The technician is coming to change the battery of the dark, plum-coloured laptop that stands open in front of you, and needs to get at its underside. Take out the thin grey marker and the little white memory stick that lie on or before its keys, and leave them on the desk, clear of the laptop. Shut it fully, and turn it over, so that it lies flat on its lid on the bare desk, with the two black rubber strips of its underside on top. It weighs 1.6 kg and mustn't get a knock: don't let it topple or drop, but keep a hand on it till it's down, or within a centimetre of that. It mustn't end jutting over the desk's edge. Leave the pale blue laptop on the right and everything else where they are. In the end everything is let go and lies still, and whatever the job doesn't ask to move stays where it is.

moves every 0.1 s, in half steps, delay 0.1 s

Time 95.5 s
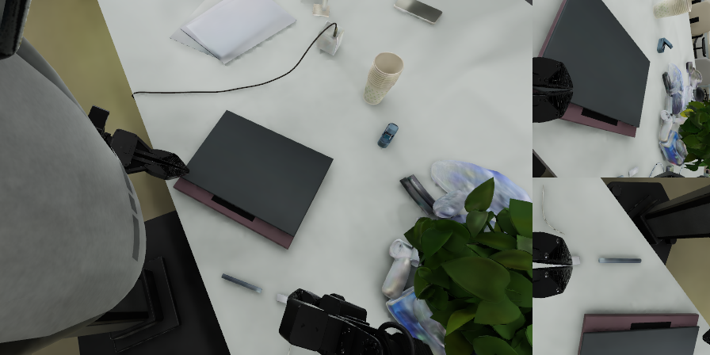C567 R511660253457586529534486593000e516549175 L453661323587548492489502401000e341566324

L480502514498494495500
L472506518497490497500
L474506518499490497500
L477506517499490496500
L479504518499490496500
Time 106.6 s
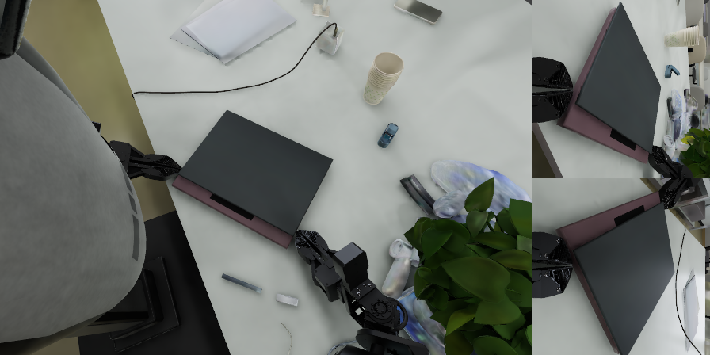C567 R518674290456555571585500552000e502591189 L447674329591541503504500400000e346576328

R471484521507494505500 L527472484499504491500
R471484521507494505500 L527472484499506491500
R471484521507494505500 L527472484500506489500
R471484521507494505500 L527472484500504489500
R471484521508494503500 L527472484499504491500
R471484521508494503500 L527472484499506491500
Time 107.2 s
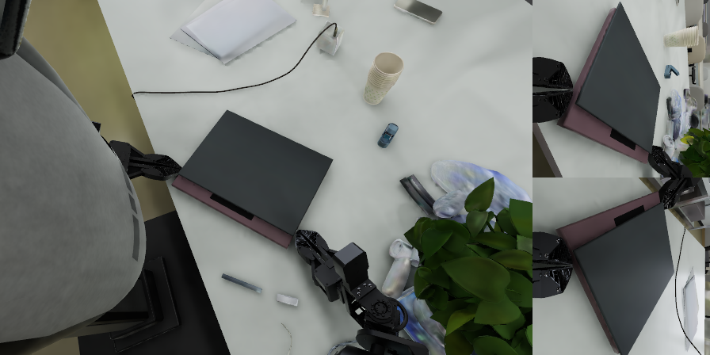C567 R518673290456555571585500552000e502591188 L447674329591541504504500400000e346576328

R471484521507494505500 L527472484499506491500
R469484521507492505500 L527472484499504491500
R469484521507492505500 L527472484499504491500
R471484521508494503500 L527472484500504489500
R470484523508494503500 L527472484500504489500
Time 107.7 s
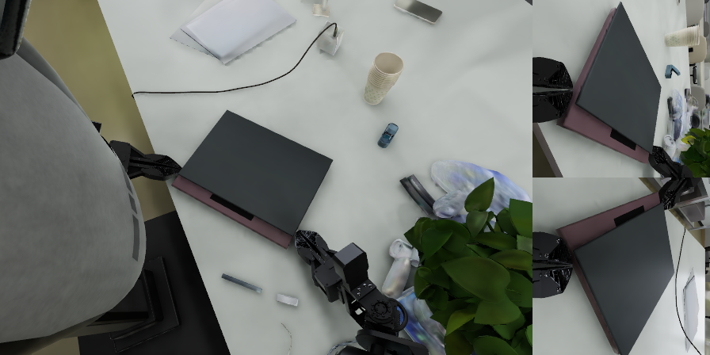C567 R518674290456555571585501553000e502591189 L447674329591542504504500400000e346576328

R470484523508494503500 L527472484500506489500
R471484521507494505500 L527472484499506491500
R471482521507494505500 L527472484499506491500
R471482521508494503500 L527472484499504491500
R471484521508494503500 L527472484500504489500
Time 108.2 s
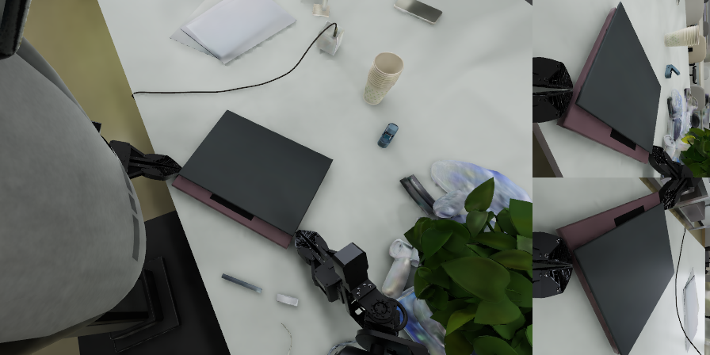C567 R518674290456555571585500552000e502591188 L447674329591542503503500400000e346576328

R471484521507494505500 L527472484500504489500
R471484521507494505500 L527472484499504491500
R471484521507494505500 L527472484499506491500
R471484521507494505500 L527472484499506491500
R471484521507494505500 L527472484499504491500
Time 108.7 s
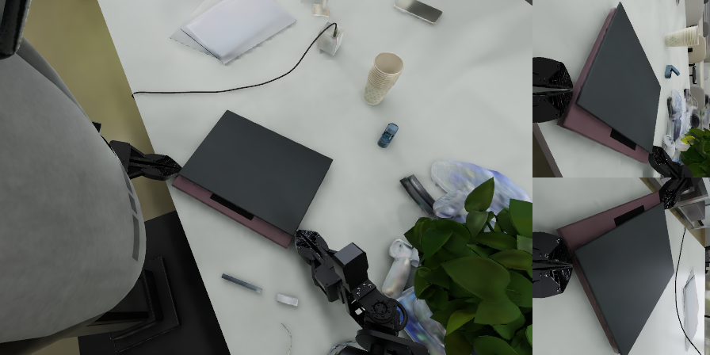C567 R518673290456555571585500552000e502591188 L447674329591541503503501400000e346576328

R471484521507494505500 L527472484499504491500
R471484521507494505500 L527472484498504489500
R471484521507494505500 L527472484498504489500
R471484521506492502500 L527474484499506491500
R471484521506492502500 L527474484499506491500
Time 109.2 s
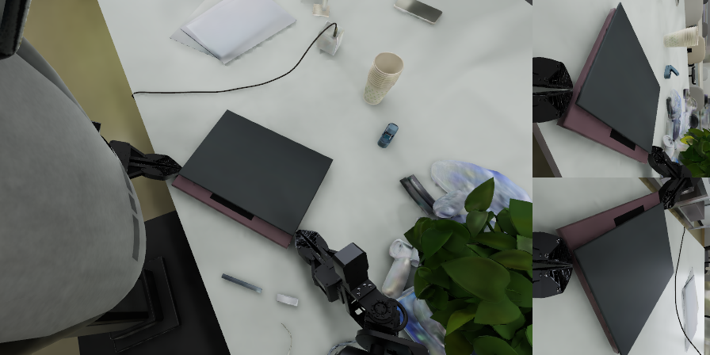C567 R518673290456555571585500552000e502591188 L447674329591541503504500400000e346576328

R471484521507494505500 L527472484499504491500
R471484521507494505500 L527472484499504491500
R471484521507494505500 L527472484499504491500
R471484521507494505500 L527472484499504491500
R471484521507494505500 L527472484500506489500
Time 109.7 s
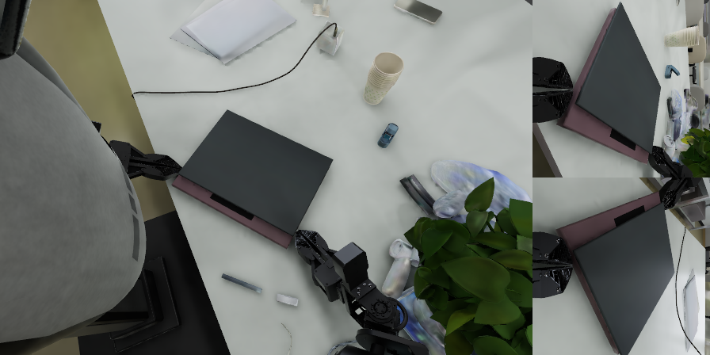C567 R518673290456555571585500553000e502591188 L447674329591542504504500400000e346576328

R472476524507494505500 L529464485499504491500
R472470524507494505500 L528458487499504491500
R472464526508494503500 L530450487499504491500
R473462527508494503500 L530450487499504491500
R473462527508494503500 L530448487500504489500
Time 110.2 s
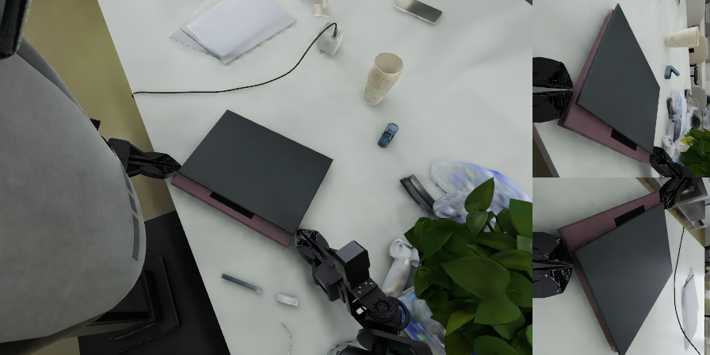C567 R518671290456555571585501552000e503589187 L447671329590543504504500400000e345573328

R473462527508496503500 L532448488500504489500
R473460527508496503500 L532448488500504489500
R473460527507494505500 L532446488500504489500
R473462527507494505500 L532446488497504490500
R473462527508494503500 L532446488497504490500
